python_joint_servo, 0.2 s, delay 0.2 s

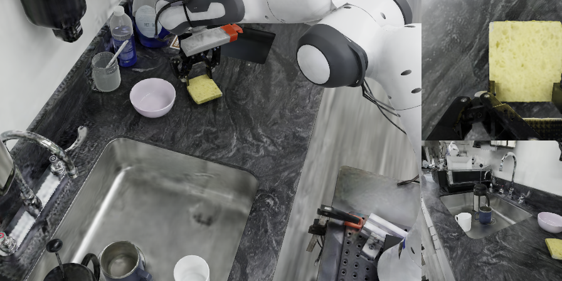R joints -30 51 -1 -70 4 109 10, 606 -350 18, -15 16 -98, 70 71 1, 64. Camera 287 509 942, 19 -58 -79, -95 -31 0
arm.servo_j([-0.528, 0.886, -0.024, -1.221, 0.069, 1.895, 0.183])
arm.gripper.move(0.064)

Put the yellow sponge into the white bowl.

arm.servo_j([-0.436, 0.594, -0.033, -1.525, 0.019, 2.162, 0.186])
arm.gripper.move(0.025)
